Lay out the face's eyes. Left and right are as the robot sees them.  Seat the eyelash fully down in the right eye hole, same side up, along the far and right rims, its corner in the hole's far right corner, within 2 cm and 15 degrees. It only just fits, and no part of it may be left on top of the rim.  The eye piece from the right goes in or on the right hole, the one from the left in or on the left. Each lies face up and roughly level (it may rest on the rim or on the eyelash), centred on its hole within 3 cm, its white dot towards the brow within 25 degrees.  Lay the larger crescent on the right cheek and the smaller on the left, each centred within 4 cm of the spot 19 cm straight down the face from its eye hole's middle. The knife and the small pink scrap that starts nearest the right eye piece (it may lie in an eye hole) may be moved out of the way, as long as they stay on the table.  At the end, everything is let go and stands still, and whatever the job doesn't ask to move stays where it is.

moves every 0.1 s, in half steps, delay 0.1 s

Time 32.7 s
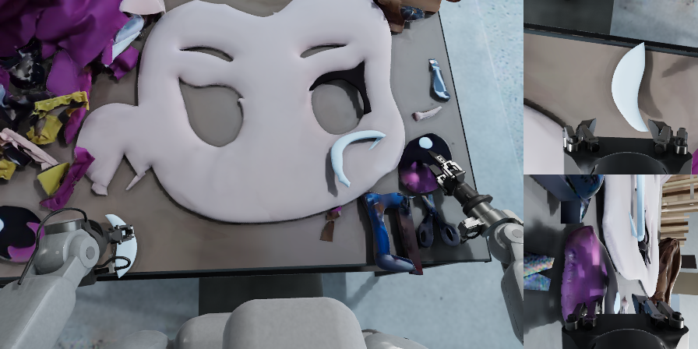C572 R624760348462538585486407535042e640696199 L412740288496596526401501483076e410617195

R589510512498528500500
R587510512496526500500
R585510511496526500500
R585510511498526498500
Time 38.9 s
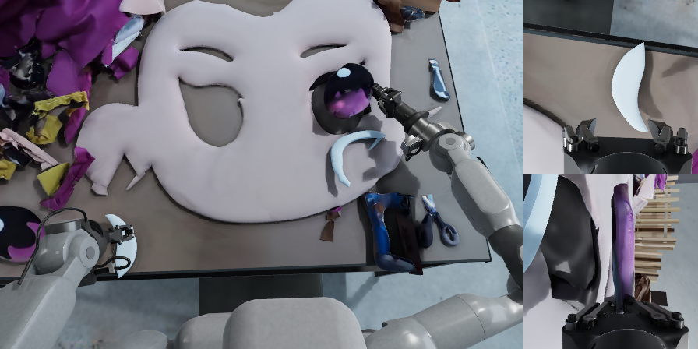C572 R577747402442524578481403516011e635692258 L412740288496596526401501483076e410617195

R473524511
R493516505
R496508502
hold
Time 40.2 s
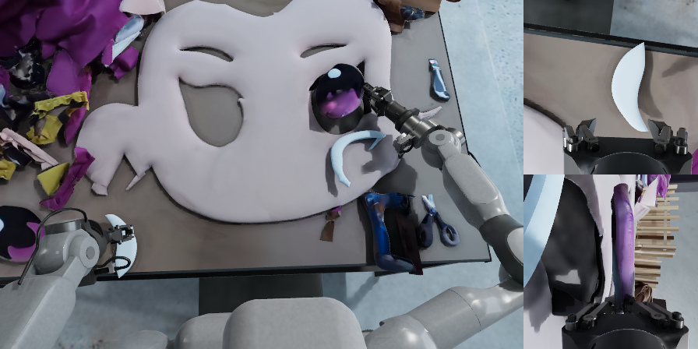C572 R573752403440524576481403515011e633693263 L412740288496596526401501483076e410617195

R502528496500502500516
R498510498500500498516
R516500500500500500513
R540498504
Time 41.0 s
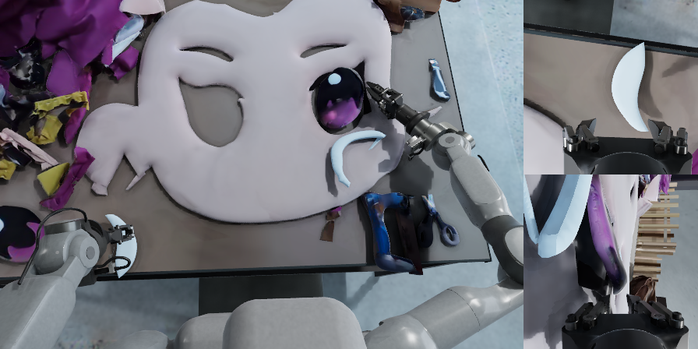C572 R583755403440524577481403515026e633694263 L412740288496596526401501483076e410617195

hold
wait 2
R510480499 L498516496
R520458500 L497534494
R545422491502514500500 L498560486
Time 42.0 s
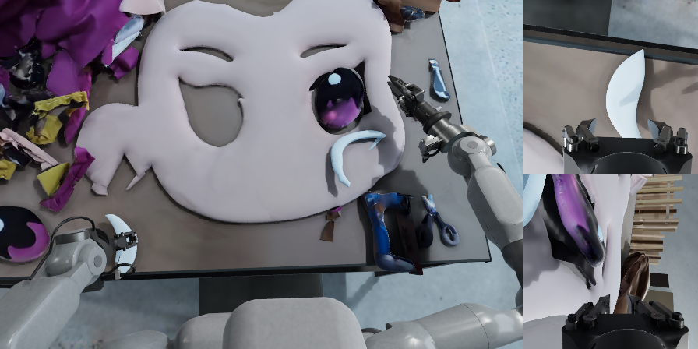C572 R594741399453525584482403519026e639691249 L410754286496596527401500483076e404619203

R506480497 L501510494
R500496500
hold
hold
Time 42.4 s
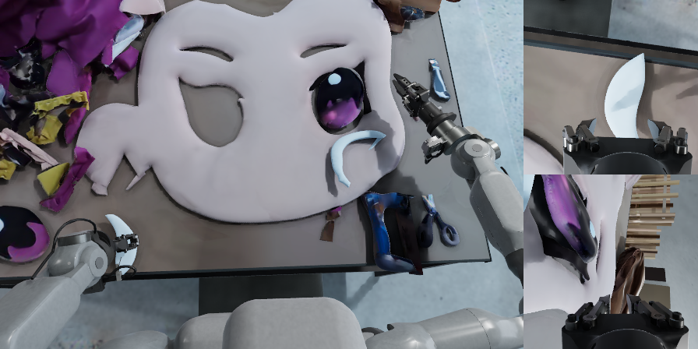C572 R596737398454524586484403518026e640691245 L410756285496596526401501483076e401620206

hold
L502524498
L502548498
L505560492
L503556492
L503534494498502500460
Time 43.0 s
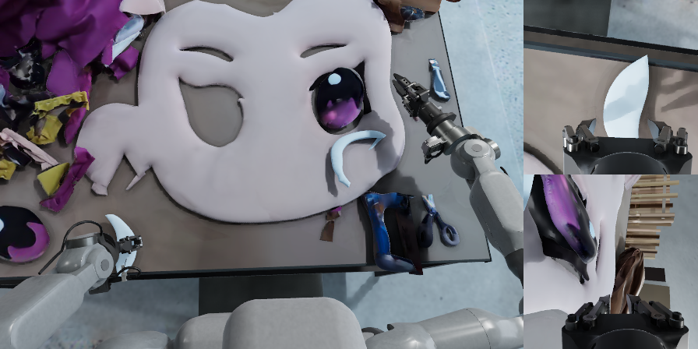C572 R596737398454524586484403518026e640691245 L410764286496596527401501483076e396623212

L502514496498500500460
L500502500500500500460
L500500502500500500460
L500500500500500500460
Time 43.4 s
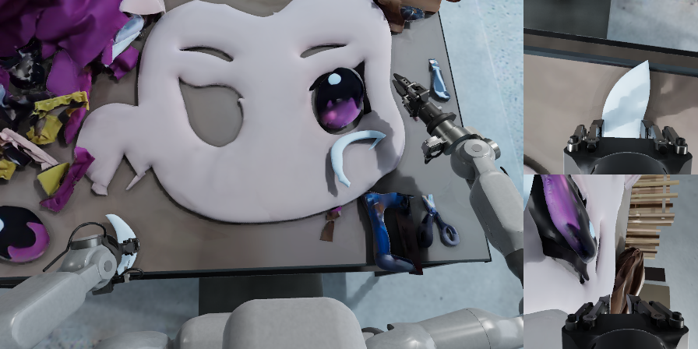C572 R596737398454524586484403518026e640691245 L410767285496596526401500484049e393625216

L500500500500500500460
L500478500
L500456502
L509444513502504500490
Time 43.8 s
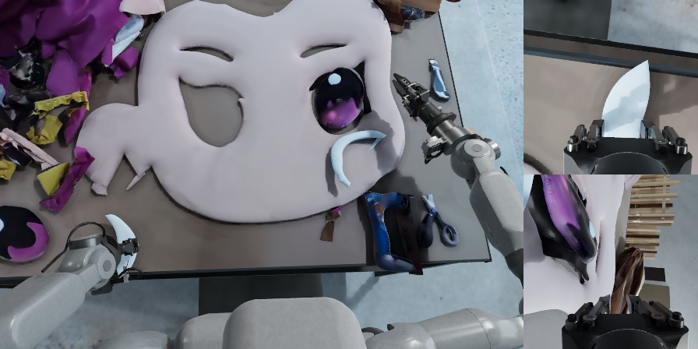C572 R596737398454524586484403518026e640691245 L410765285496597526401501484049e395624214

L518446520502508500490
L544462543502516500490
L567476564502524500490
L590488578500532500490
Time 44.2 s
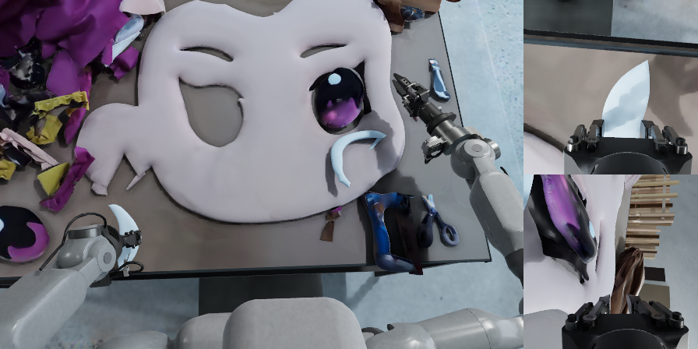C572 R596737398454524586484403518026e640691245 L417756290499596527400501492049e399621212

L599490587500536502490e484512607
L605492590500536502490e496514614
L607492590500536500490
L603492590500536500490
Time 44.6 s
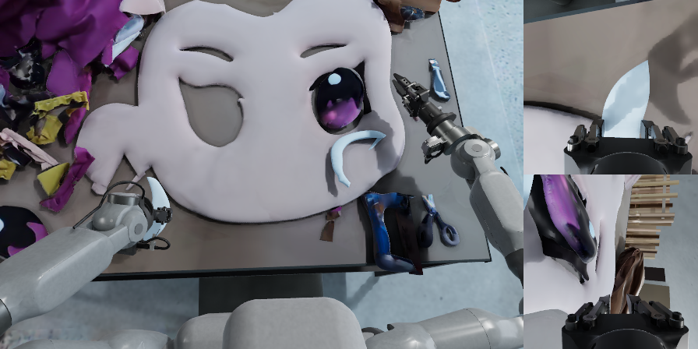C572 R596737398454524586484403518026e640691245 L437754307505597526401501516049e399622232

L603490592502536500490
L605490592502536500490
L605492592500536500490
L593496585500532500490
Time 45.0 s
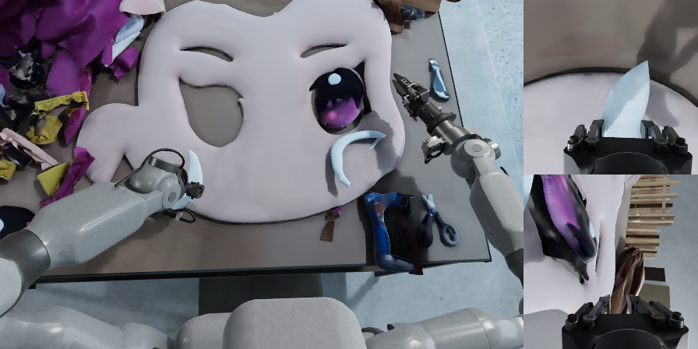C572 R596737398454524586484403518026e640691245 L457753324511597524409500541049e407624252

L582498575502526500490
L555518550502516500490
L533536530500510500490
L513548511e526516537
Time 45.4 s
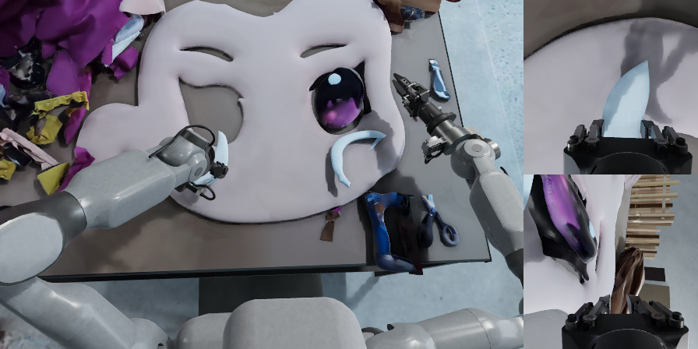C572 R596737398454524586484403518026e640691245 L471755337514596522416500555049e415627266

L506548505e521514530
L496530500500500500523
L496510498500500500523
L500498500500500500520
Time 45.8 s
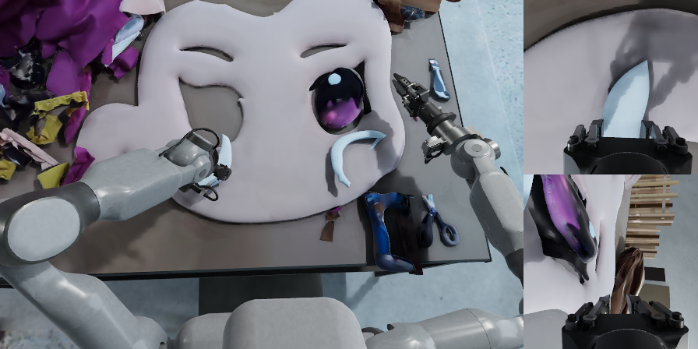C572 R596737398454524586484403518026e640691245 L472762338515596522417501556057e418630272

L500498500500500500506
hold
hold
L500476500
L500454500
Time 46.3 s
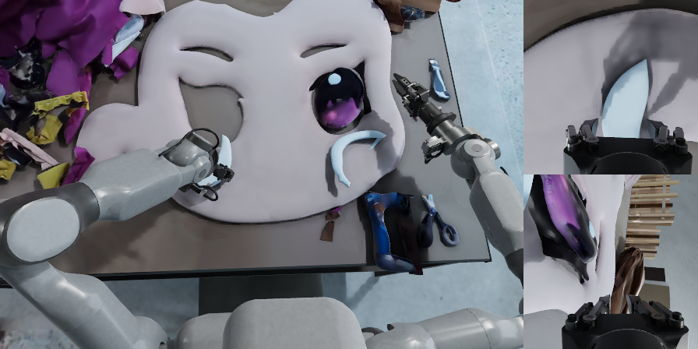C572 R596737398454524586484403518026e640691245 L472761338515596521417500556070e418629271

L496438502502496498500
L488438499502494496500
L457454487507482487500
L430470476510470479500e429490416
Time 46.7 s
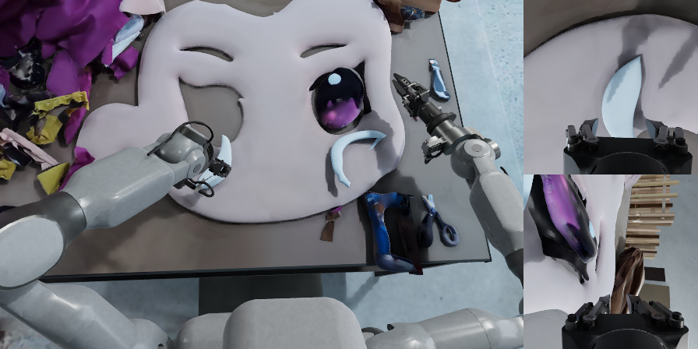C572 R596737398454524586484403518026e640691245 L470750338517596524415502553070e413626262

L401492463509460473494e402510401
L396502460511458471494
L388512456511454469492
L392510454511454469495
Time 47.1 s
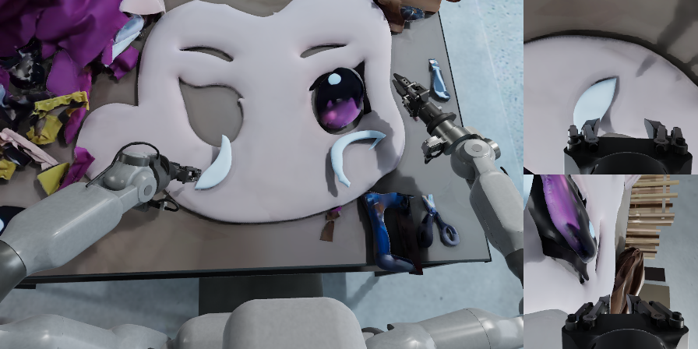C572 R596737398454524586484403518026e640691245 L451748332526588539405516528065e394630242

L394508456512454467494e397590356
L394506460514456467500e424588353
L395506462514454467494
L391506462514454467495
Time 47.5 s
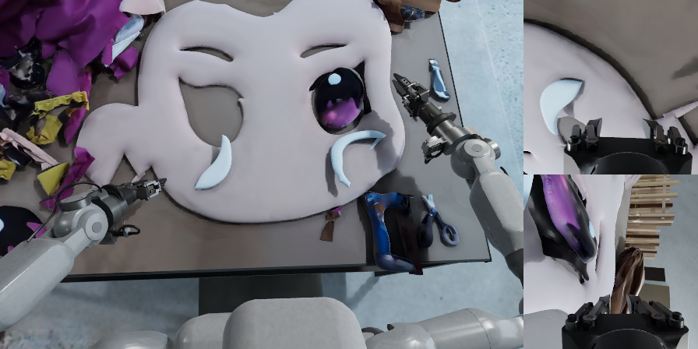C572 R596737398454524586484403518026e640691245 L428749325530577556407536499058e377643215

L388508460513454469494
L382508461511454471500
L384508461511454469495
L377508462511454471500
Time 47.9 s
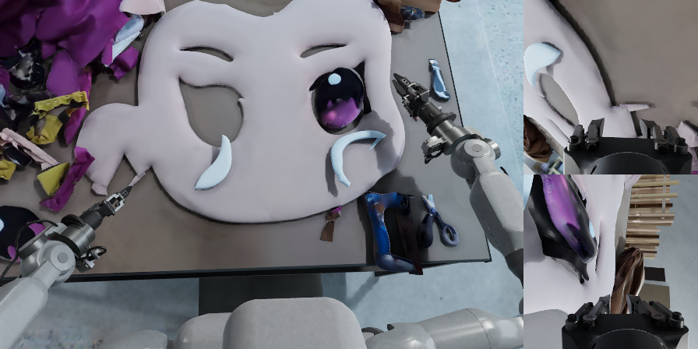C572 R596737398454524586484403518026e640691245 L407750317526564572422558476052e380643198

L376510460511454471500
L376506460513454471500
L374508460511454473500
L374508460511456473500
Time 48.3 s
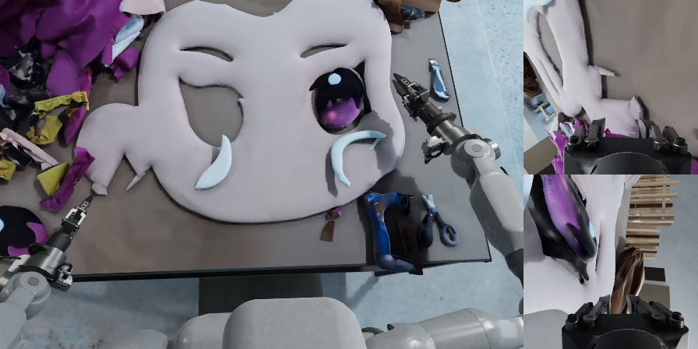C572 R596737398454524586484403518026e640691245 L384751310514553584447576461050e382643191

L374506460513458473500
L374508458511458473500
L374508460511460473500
L374506460511460475500
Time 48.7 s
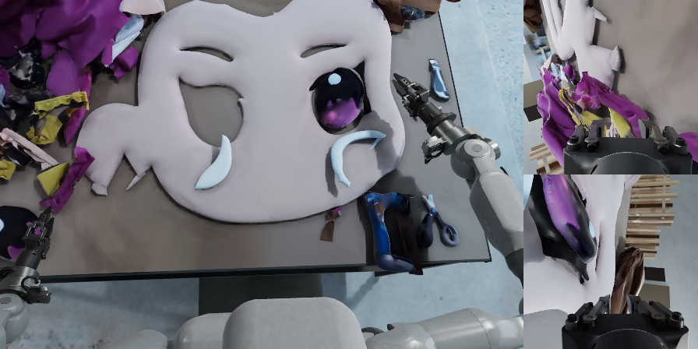C572 R596737398454524586484403518026e640691245 L360752303497544590477587457050e382646187

L380506461511462477500
L389504464510466479500
L418506473508474485500e491508505
L442502482505482489500e495504508
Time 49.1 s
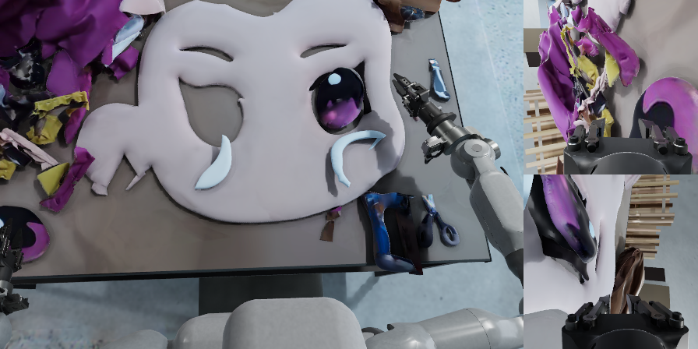C572 R596737398454524586484403518026e640691245 L338753296481539590503592461050e381649186

L475504491501492494500
L489502495
hold
hold
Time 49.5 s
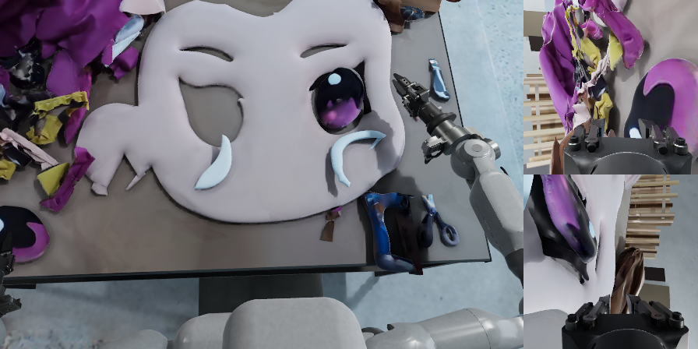C572 R596737398454524586484403518026e640691245 L333753294477538590508592463050e380650187

hold
L498520498
L498536498
L500546498
L498542498
L505526474
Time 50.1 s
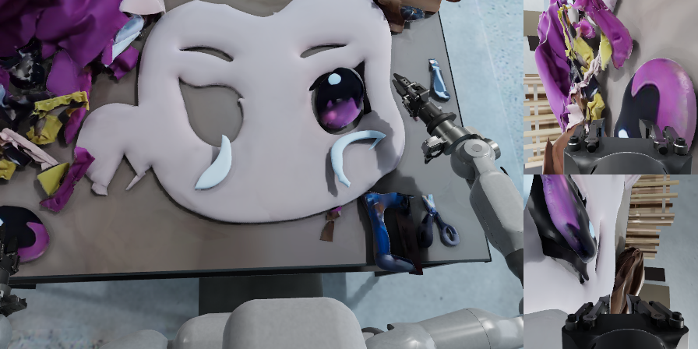C572 R596737398454524586484403518026e640691245 L332758294477538590508593463049e377652188

L514520449
L521520416
L529522399494500497500
L526522408494500495500
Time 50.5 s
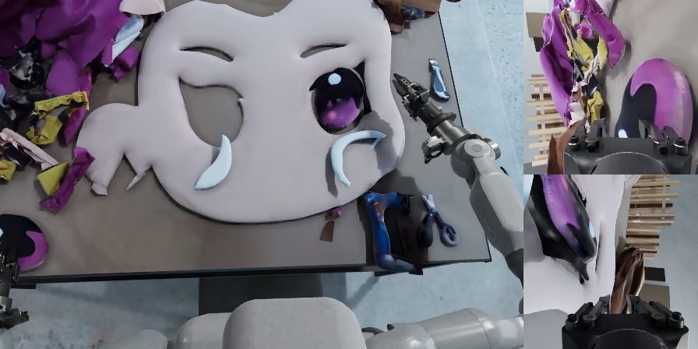C572 R596737398454524586484403518026e640691245 L334758285477535591507594465048e379651187

L522522428494500495500
L515502457494500497500e513474505
L511482477494498497500e522464504
L510474485498498498500
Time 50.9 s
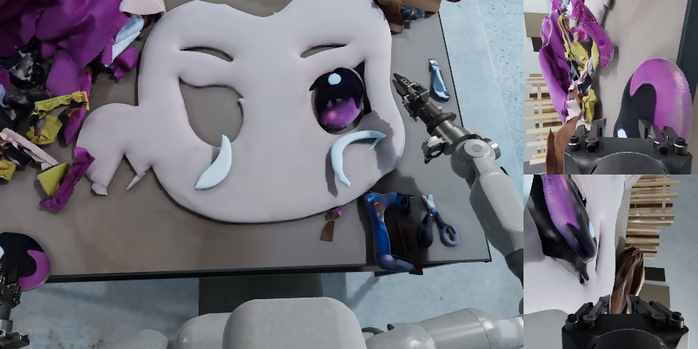C572 R596737398454524586484403518026e640691245 L337758274477537590508593464048e382646186

L511472487504496500500
L520486464511490505500
L529496441519486506500
L541506416523480507500
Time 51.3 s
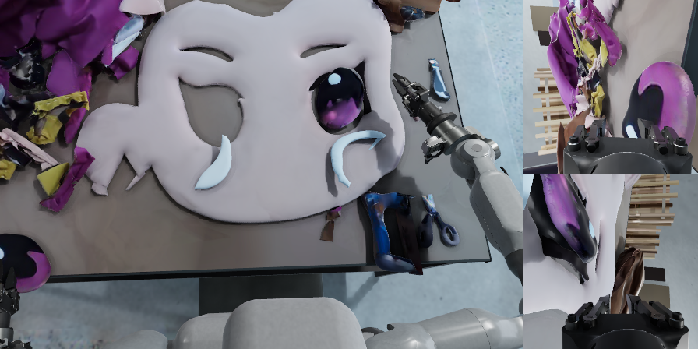C572 R596737398454524586484403518026e640691245 L339753269471531590507595469048e385644184

L547506405527476509500
L545514418524480505500
L535520437520484504500
L520538464516488504500e494582441
